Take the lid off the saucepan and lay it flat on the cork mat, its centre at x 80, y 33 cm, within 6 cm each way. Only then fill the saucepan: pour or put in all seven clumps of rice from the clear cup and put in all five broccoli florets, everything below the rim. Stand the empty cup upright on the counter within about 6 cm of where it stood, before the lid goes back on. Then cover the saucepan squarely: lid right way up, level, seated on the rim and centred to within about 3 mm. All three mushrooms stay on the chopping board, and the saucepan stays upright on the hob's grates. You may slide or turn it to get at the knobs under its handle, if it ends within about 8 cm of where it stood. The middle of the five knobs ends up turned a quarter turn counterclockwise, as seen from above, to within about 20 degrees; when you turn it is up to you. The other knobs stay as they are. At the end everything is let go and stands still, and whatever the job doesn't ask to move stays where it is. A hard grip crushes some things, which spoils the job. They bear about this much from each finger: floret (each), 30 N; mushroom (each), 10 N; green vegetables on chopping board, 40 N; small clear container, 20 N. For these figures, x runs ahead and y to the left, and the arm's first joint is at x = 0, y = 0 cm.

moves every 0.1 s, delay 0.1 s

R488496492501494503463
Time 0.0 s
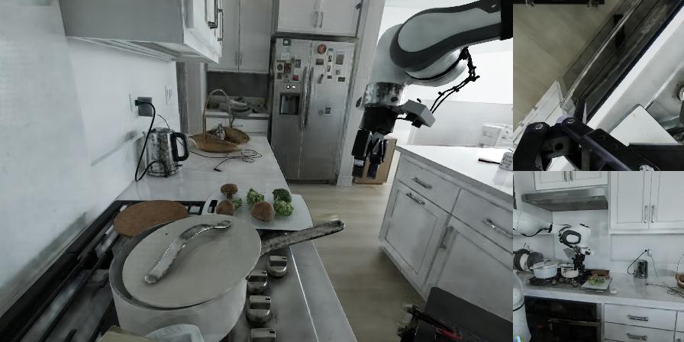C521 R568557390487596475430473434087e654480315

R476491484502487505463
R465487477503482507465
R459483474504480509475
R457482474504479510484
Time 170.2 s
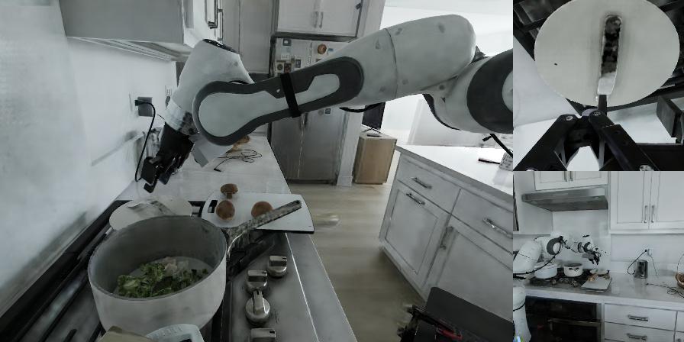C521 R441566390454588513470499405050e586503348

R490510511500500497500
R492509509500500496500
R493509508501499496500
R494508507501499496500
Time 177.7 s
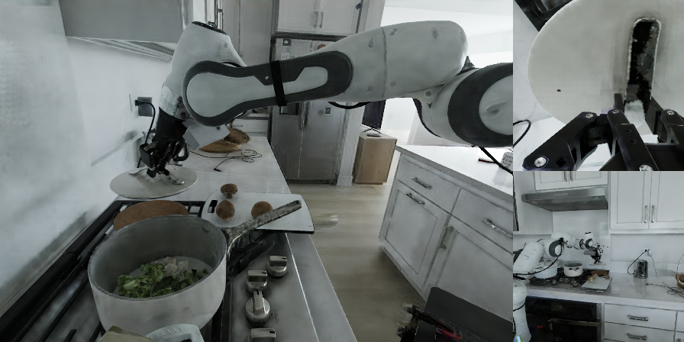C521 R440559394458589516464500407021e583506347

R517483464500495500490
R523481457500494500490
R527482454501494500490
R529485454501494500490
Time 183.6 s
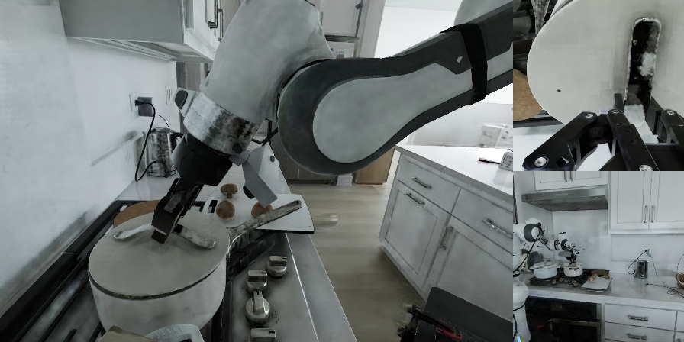C521 R466559332454589505490500401021e613482326

R498507499
R498507499
R498506499
R499505500
R500505500
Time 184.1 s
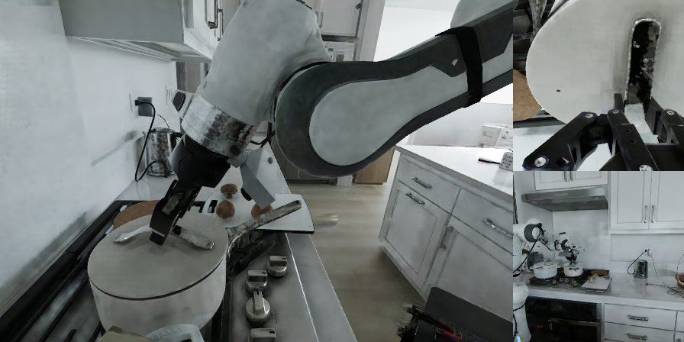C521 R465561332455589504490499401021e612483326

hold
R502501500
R502501500
R502501500
R502501500
R502501500
R502501500
R502501500
R502501500
R502501500
R502501500500500499529
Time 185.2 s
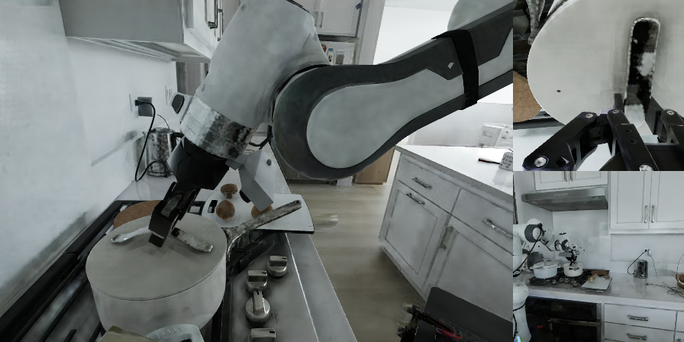C521 R465561332455589504490499401021e612483327

R502501500500500499529
R502501500500500499529
R501499500500500500521
R500497500500500500512
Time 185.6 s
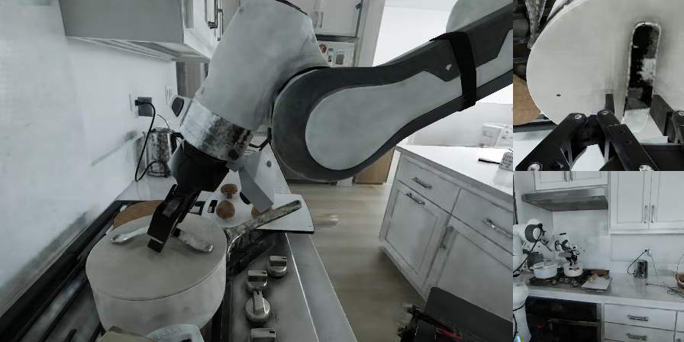C521 R466562332456590504490499401046e611483327

R500496500
R500496500
R500496500
R500497500
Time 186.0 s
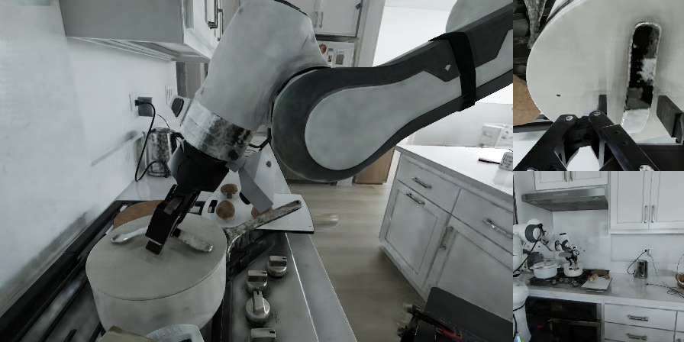C521 R465562332456590504490499401050e611483327

R501498500
hold
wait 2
R508477499
R515455498
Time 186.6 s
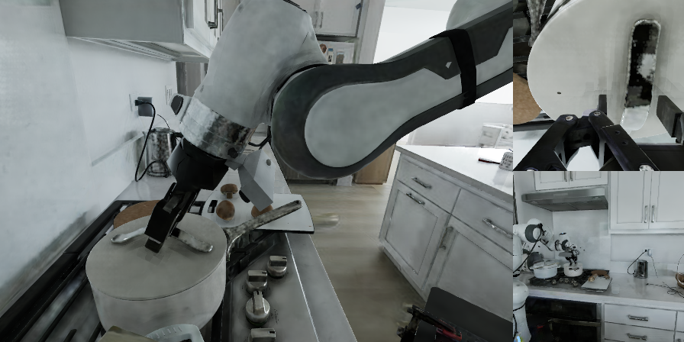C521 R466561332456590504490499401050e613482326

R527445497
R537444495
R531464496
R521484499
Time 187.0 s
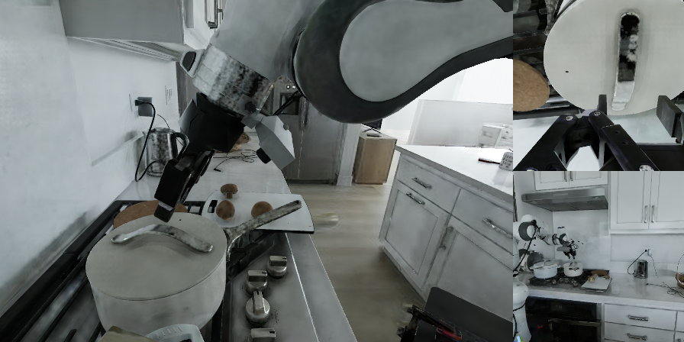C521 R473543331455589505489500401050e620480323

R511501501
R505509502
R502510502
R501507501
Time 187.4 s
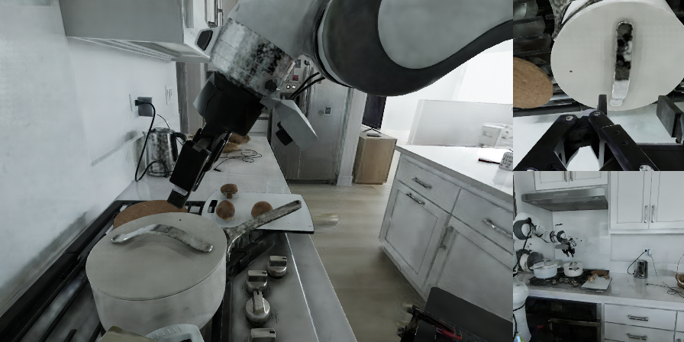C521 R476542331456590505489500401050e624479322

R499504501
R498501501
R497500501
R497499501
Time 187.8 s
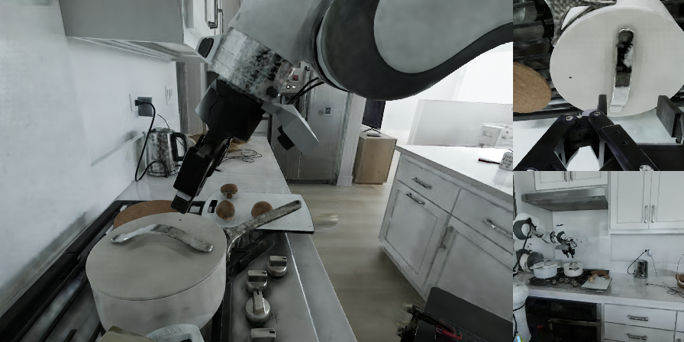C521 R476544331457590504490499401050e624479322

R498499500
hold
hold
hold
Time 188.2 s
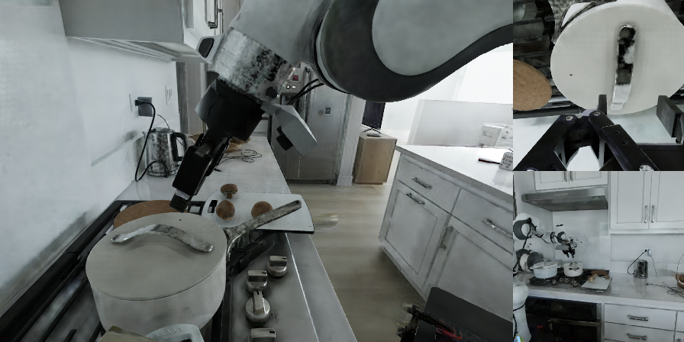C521 R476544331456590504490499401050e624479322

hold
hold
hold
hold
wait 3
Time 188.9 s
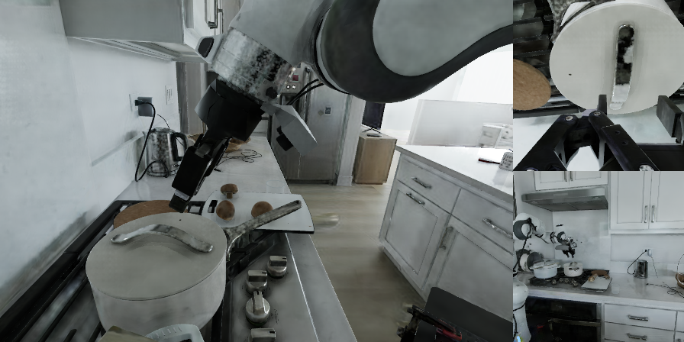C521 R476544331456589504490499401050e624479322

hold
hold
hold
hold
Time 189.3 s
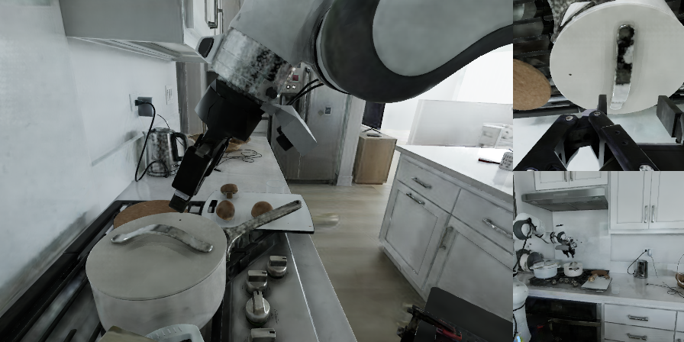C521 R476544331456589504490499401050e624479322

done
